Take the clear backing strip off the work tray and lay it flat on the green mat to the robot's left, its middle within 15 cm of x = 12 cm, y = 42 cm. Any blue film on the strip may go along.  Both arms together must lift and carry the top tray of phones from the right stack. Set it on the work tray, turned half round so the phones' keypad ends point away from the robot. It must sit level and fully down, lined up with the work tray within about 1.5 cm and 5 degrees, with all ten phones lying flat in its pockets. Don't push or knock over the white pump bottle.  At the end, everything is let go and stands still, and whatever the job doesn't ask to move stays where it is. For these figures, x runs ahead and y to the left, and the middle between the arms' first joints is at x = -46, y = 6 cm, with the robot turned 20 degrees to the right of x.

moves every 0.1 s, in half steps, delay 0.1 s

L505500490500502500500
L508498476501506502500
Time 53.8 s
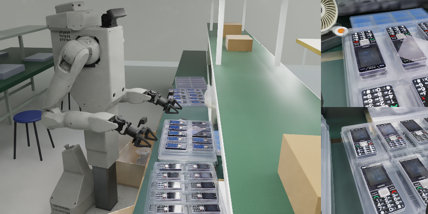C520 R496687626587537468466499406089e349675685 L537686743588536470468500405089e385674789

L512500468501518504460
L512498464503530508460
L512500474507540508460
L511498490508530505477
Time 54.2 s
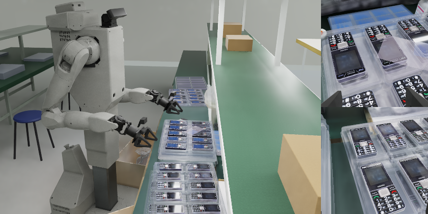C520 R496687626587537468466499406089e349675685 L539686736582539457454498411047e392676794

L512500485509538507493
L508502474510554509500
L511502471513566512500e643476635
L516500475517574511500e671462642
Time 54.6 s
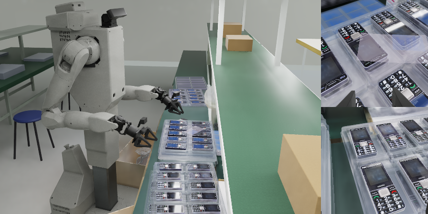C520 R496687626587537468466499406089e349675685 L540687732569544442436498423032e403676806

L517500470519582512500e695448640
L516502467523590511500e716434632
L518502468527598509500e737420620
L521498475528596507500e734416598
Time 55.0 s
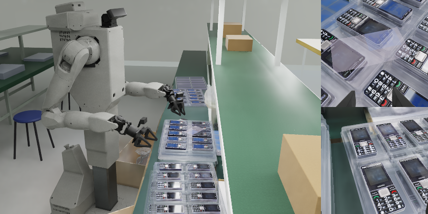C520 R496687626587537468466499406089e349675685 L541687727546550426416499446032e422673821

L524496489525582506500e705420579
L526494495525576504500e691422556
L527494503523564500500e661430539
L526496501521562499500e646438521
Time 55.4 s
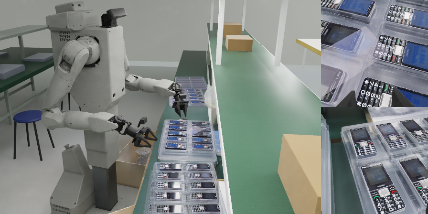C520 R496687626587537468466499406089e349675685 L541688720513557419401499484032e448665831

L524496502518552498500e622448509
L523496498518552496500e612454493
L522494496516544496500e595464487
L523494492513544495500e591468475
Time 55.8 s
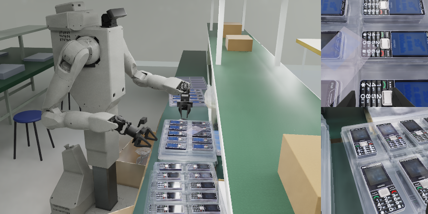C520 R496687626587537468466499406089e349675685 L542688719489564424401499513032e466659831

L521492492511538494500e576474475
L519494489511540494500e573478467
L520492491509530495500
L521492482510540492500
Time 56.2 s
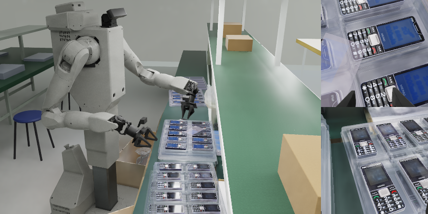C520 R496687626587537468466499406089e349675685 L544689717471570435408499540032e480655826

L518496472512554491500
L519504463510548492500e577478431
L527500452505538492500e572476434
L525502463504522494500e551478458
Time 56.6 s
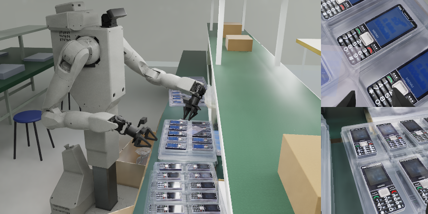C520 R496687626587537468466499406089e349675685 L546691713458575449423499563032e491652817

L520510480501508497500
L511514494
L499526503
L493526505e505488513
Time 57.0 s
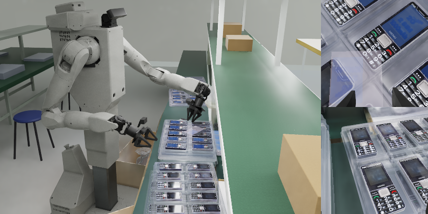C520 R496687626587537468466499406089e349675685 L550691708457576452427502568032e497649811

L495524504e507484514
L498512505
L510500509
L509498507
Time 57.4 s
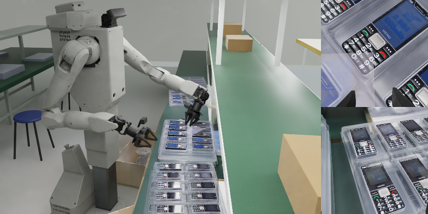C520 R496687626587537468466499406089e349675685 L548697708455576453427500569032e497649812

L500502506
L500502506
L498502505
L498502505
L498504505
L499502504
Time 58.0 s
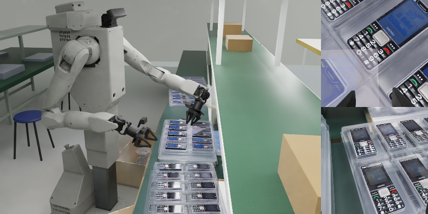C520 R496687626587537468466499406089e349675685 L549696708456576452427500568032e498649812

hold
hold
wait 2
L503506503501498497500
L506512504
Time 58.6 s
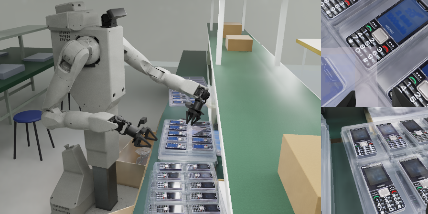C520 R496687626587537468466499406089e349675685 L549696709456576452427500568032e498648812

L506520506
L503524503
L501528502e504496501
L499526498e504494501
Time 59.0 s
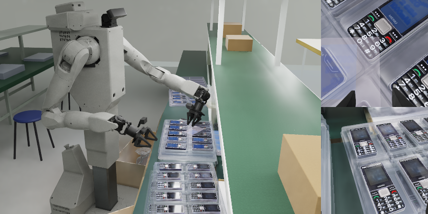C520 R496687626587537468466499406089e349675685 L551699710458577452426501567032e498648813

L497518499
L506508500
L506502498498498501468
L504500499500498500468
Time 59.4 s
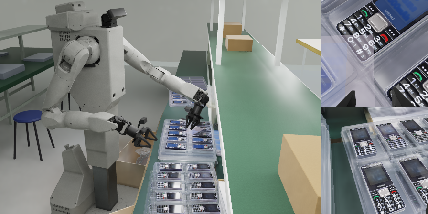C520 R496687626587537468466499406089e349675685 L549704710457576452426500568025e497648813

L500502500500500500482
L499500498500500500492
L499500498500500500492
L500500500500500500492
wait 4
L500490500
L502478499
L504452494
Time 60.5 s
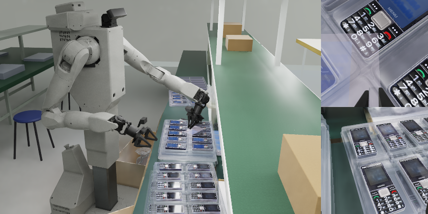C520 R496687626587537468466499406089e349675685 L549703710457576452426500567008e498648813

L510430492
L522408490
L531400491
L520412520e525452529
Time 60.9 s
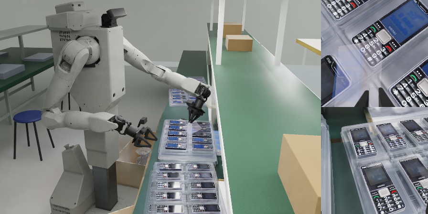C520 R496687626587537468466499406089e349675685 L551691708456577453426499567008e500645814

L509424548e514446555
L508450599
L514468625
L507488647
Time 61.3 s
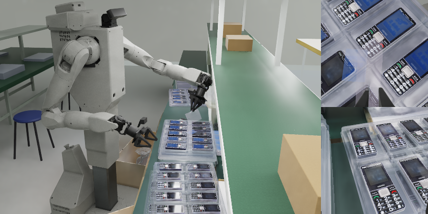C520 R496687626587537468466499406089e349675685 L554675718458576451426502568008e502635823

L504498658
L504502662e458434600
L506504664e457430592
L509510665
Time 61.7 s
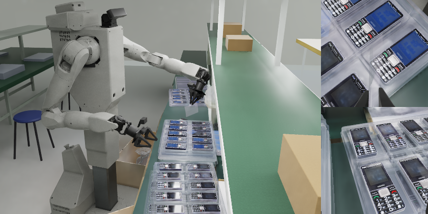C520 R496687626587537468466499406089e349675685 L555675747456576452427501568008e494626841

L514514667
L509544654
L502568633
L497596586
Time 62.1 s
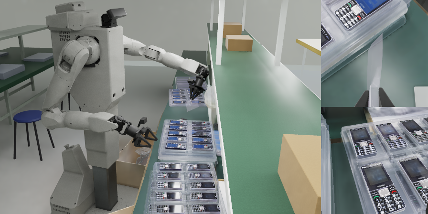C520 R496687626587537468466499406089e349675685 L558679777458577452426502567008e487617853

L493614551
L488634526
L479648514
L461638523
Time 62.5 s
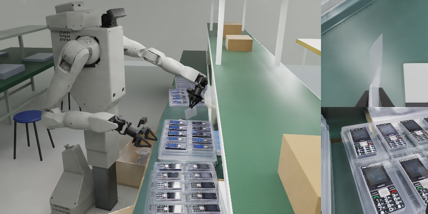C520 R496687626587537468466499406089e349675685 L558701789459577452426502567008e485622852

L449618536
L445582543
L449560548
L464532536
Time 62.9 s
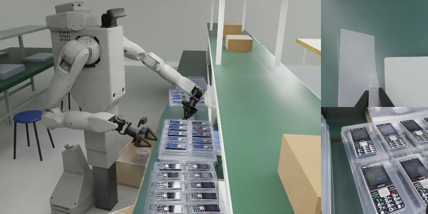C520 R496687626587537468466499406089e349675685 L550722794457576452426501567008e482629850

L474518529
L481512524505502502522
L488508515503502501522
L489506510503502501518
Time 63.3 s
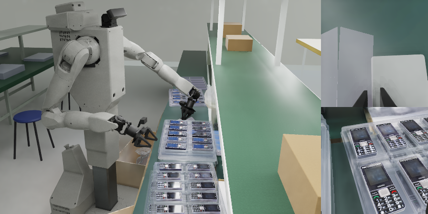C520 R496687626587537468466499406089e349675685 L546725797458576451426503567018e479628852

L496504506
L496502506
L497502503
L497502503
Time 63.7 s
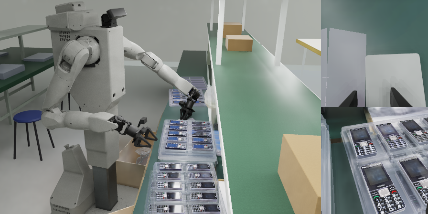C520 R496687626587537468466499406089e349675685 L545726798458576451426502567029e479628852

L497502503
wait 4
L500496500
L500490500
L504482499
L509472495
L520468484498498501481
L523470477497498499481
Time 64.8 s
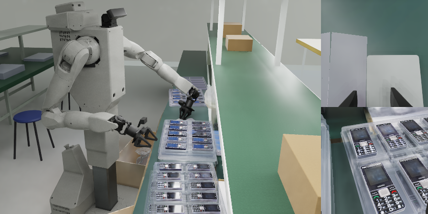C520 R496687626587537468466499406089e349675685 L544724800456577453427499568025e479626853

L528478473497498497491
L530480472
L526486473
L522492473
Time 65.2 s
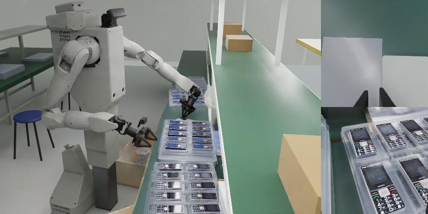C520 R496687626587537468466499406089e349675685 L547721798456577454427499568010e480626853

L518494479
L517494481
L514494486
L510494488
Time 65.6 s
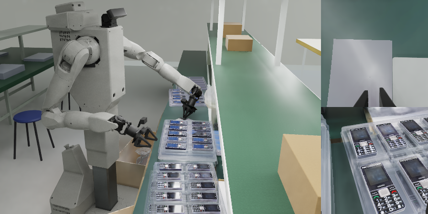C520 R496687626587537468466499406089e349675685 L548720796456577453427500568010e481627851

L509494488
L509496488
L509496488
L507496491
L504496494
